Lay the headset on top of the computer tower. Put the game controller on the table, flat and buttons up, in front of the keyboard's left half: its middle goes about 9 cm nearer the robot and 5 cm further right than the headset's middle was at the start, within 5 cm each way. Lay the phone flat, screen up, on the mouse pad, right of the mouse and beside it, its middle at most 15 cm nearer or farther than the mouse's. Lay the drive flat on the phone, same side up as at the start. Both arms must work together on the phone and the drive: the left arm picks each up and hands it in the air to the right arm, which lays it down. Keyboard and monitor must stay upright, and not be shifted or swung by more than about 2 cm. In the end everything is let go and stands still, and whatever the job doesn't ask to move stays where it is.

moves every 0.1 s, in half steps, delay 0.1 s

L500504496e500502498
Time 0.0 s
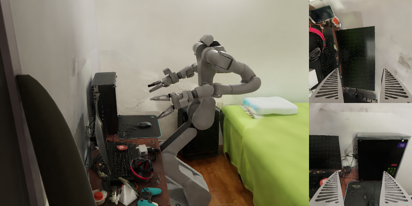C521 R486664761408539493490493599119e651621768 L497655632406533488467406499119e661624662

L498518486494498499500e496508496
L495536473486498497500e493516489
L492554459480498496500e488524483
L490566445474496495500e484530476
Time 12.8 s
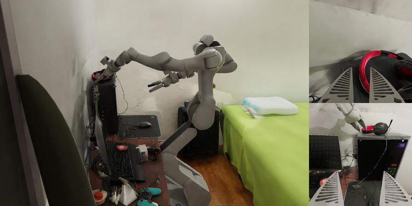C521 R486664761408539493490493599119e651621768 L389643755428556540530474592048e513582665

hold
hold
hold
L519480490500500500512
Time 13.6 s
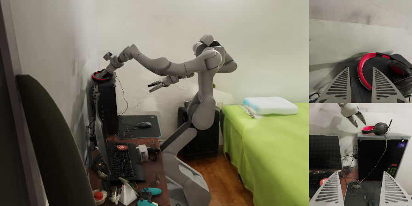C521 R486664761408539493490493599119e651621768 L396634753427556540530474592066e511590655

L503492488
L496498496
hold
hold
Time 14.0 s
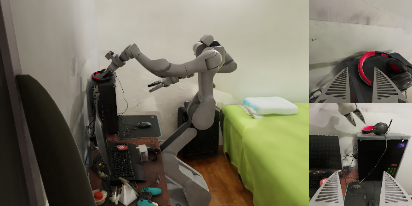C521 R486664761408539493490493599119e651621768 L398633751427556540530475592069e511591651

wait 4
L500500498502502500500e501506494
L501498492510504499500e503524476
L500498480518508500500e507550454
L499502458524508503500e515576433
L500504426528508505500e529596415
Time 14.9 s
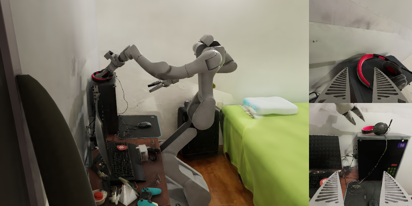C521 R486664761408539493490493599119e651621768 L398630749428551548534466588069e512597644

L500504387527506509500e547608400
L506510350523502513500e568612393
L519518321514500516500e588610391
L538526301504498517500e606600393
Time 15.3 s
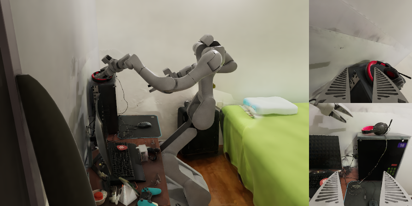C521 R486664761408539493490493599119e651621768 L397625725426534558541454579069e523616625

L560536299494496517500e620584398
L578542313486496517500e627564405
L590544337480500514500e624544417
L593542367475502509500e612526432
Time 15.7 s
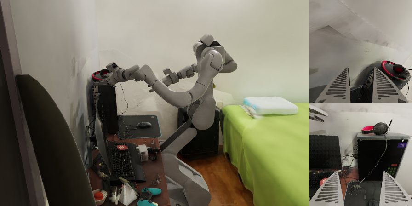C521 R486664761408539493490493599119e651621768 L408626687421524556545462581069e544631606

L585540399475502505500e594512446
L570532431479502504500e573504462
L544526461486502500500e547502477
L522518486492500499500e521500490
